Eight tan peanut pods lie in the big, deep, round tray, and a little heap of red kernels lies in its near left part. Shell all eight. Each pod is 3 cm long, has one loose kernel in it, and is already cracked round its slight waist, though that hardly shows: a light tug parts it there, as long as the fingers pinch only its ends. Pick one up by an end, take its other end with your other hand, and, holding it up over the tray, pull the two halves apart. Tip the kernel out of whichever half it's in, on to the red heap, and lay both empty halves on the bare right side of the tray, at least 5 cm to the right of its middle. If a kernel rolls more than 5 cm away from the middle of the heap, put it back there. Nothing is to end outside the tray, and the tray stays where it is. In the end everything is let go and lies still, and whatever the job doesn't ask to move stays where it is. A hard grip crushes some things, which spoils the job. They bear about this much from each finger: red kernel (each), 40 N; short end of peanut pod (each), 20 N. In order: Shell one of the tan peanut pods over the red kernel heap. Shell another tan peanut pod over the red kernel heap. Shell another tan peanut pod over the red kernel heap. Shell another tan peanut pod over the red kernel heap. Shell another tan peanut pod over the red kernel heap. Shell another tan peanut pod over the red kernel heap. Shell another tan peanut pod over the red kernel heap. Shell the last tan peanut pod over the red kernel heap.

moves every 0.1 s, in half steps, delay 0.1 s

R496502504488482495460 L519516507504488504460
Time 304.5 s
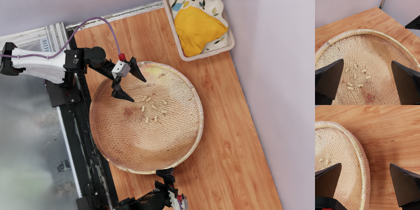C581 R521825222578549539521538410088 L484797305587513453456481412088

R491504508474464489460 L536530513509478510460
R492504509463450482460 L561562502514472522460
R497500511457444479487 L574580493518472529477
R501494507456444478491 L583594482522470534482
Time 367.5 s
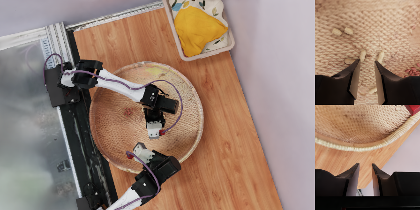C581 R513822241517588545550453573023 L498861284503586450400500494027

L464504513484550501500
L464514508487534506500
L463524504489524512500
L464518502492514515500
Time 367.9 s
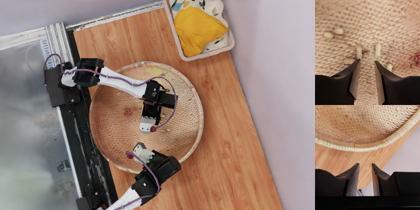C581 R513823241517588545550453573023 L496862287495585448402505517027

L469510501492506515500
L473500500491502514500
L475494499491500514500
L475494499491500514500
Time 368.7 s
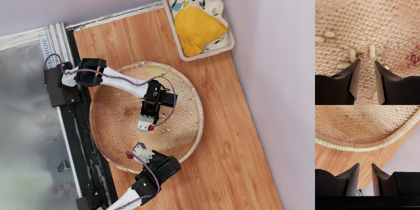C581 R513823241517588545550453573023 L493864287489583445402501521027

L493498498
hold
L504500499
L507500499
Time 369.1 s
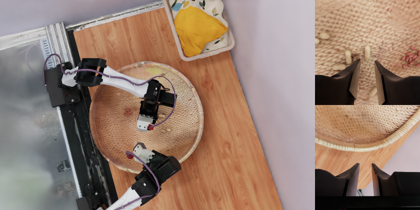C581 R513823241517588545550453573023 L491864287487582445402498521027

L507500499
L507498499
L507496499
L507496499
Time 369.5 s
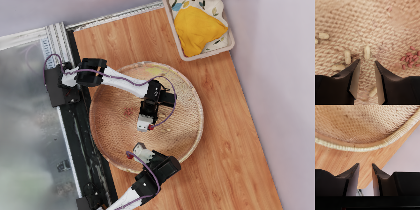C581 R513823241517588545550453573023 L491864287486582445402498521027

L507496499
L504498499
hold
hold
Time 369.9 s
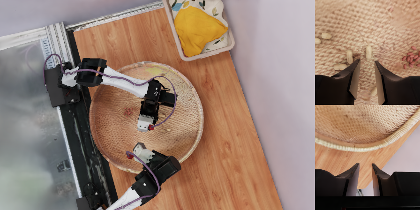C581 R513823241517588545550453573023 L492864287487582445402498521027

hold
L504512499502498496500
L506524498500498494500
L503534500
L496542504
L493540504
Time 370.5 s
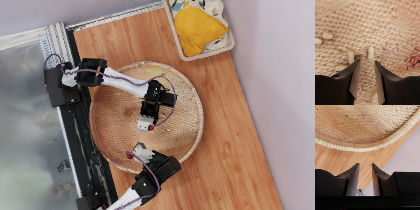C581 R513823241517588545550453573023 L493866287489582444402501521027

L490538504503498503500
L491532502
L493530504
L491524505
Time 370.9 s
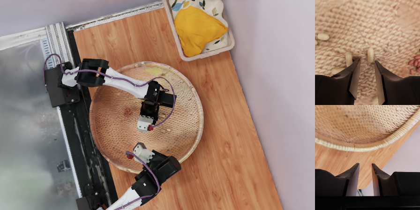C581 R513823241517588545550453573023 L493869287489582444402501521027

L490522504
L488518505
L488516505
L488516505502498506500
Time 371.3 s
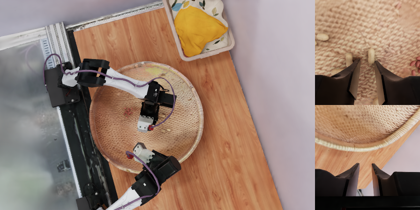C581 R513823241517588545550453573023 L493870287489582444402502521027

L488516505
L490514504
L493510504
L497506503
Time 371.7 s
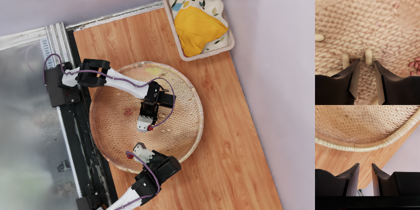C581 R513823241517588545550453573023 L492871287488582444402500521027

L497506503
L497506503
L497506503
L497504503
L497504503
L497504503
L497504503
L497504503
L497504503
L497508503
L496512501
L496512501
L496512501
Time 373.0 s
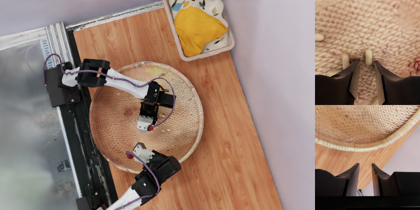C581 R513823241517588545550453573023 L492871287488582444402500520027

L497512503
L497512503
L497512503
L497512503
L496512501
L496512501
L497512503
L497512503
L497512503
L496512501
L496512501
L496516501
L496518501
L496518501
L496518501
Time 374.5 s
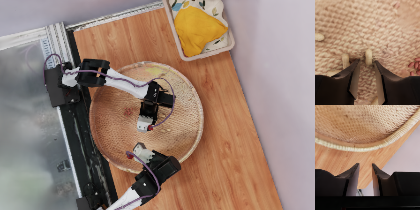C581 R513823241517588545550453573023 L492871287489582444402500520027

L496518501
L496518501
L496518501
L496518501
L496518501
L496518501
L496518501
L496518501
L496518501
L496518501
L496518501
R500500500500500500513 L496518501501500501482
R500500500500500500513 L496518501501500501482
R500500500500500500510 L494520502503500503487
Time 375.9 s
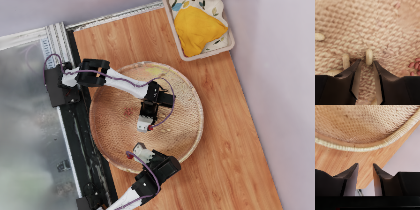C581 R513823241517588545550453573031 L492871287489582444402500519017

L497512503
L497512503
L497512503
R497498508499502499500 L499490493497498503500
R493494517497502497500 L504466483490494504500
R485492537496498493500 L511424482476480497500
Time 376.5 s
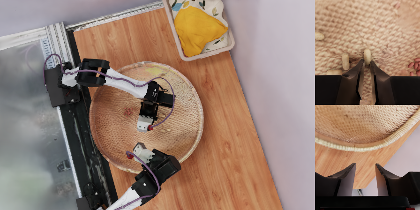C581 R513823241517588544549453573036 L492871287489582444402500519012

R477488555498496491500 L520384480462468491500
R468482579498490489500 L527346482446458481500
R468476596499486484500 L541310485435452469500
R468470611501482480500 L552296489430448461500
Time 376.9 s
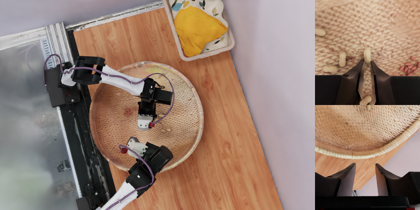C581 R507823248516589542542455579036 L490865287497576436400498503012

R466470618503480479500 L553302488429448456500
R466474618503476476500 L546320489427452458500
R468478620503474476500 L542328492429452456500
R472484610503472476500 L540336499429452453500
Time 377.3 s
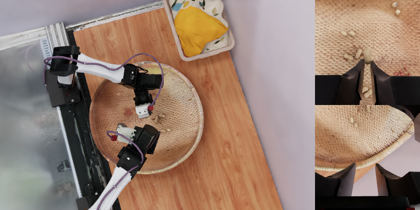C581 R499822265517589542526455585036 L492848288527556422404508472012

R477488603504470478500 L538334504431452449500
R485492583504472478500 L531348505434456449500
R492494569505474479500 L522360507436456450500
R497494554507478481500 L518386508444460456500
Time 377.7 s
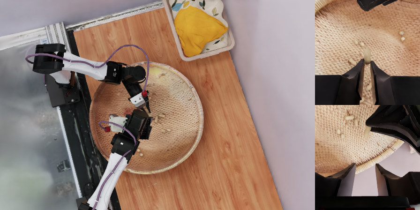C581 R493824278516589543509456589036 L492841289552531421416504446012

R502494544505480482500 L515404508451462460500
R502500533504484486500 L515416502464472465500
R501510526499488490500 L514428498472480469500
R500512518499492493500 L516430494482490471500
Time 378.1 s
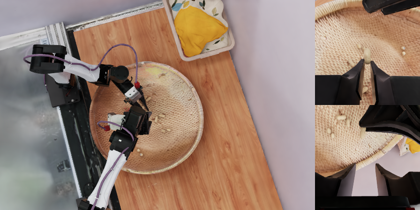C581 R493824283518587545499454589036 L490840291568514428428495431012

R499510514500494494500 L517434495489494472500
R498506513 L519432497493496474500
R499502511 L516432497496498474500
R501496513 L513440497498500477500
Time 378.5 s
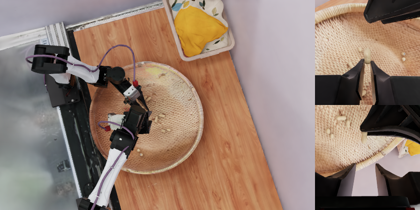C581 R493826283518588545496455589036 L491839291571509430431493428012

R499496511 L512442495498500477500
R498498510 L510444496500500479500
R500500508 L510450496500500482500
R501502504 L510460499499500484500
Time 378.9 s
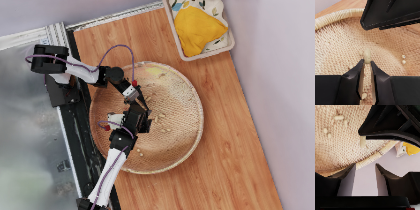C581 R493825285518587546495454589036 L491836290571506430430496428012

L508474500499500490500
R501504499 L506492500
R501504499
L501506501
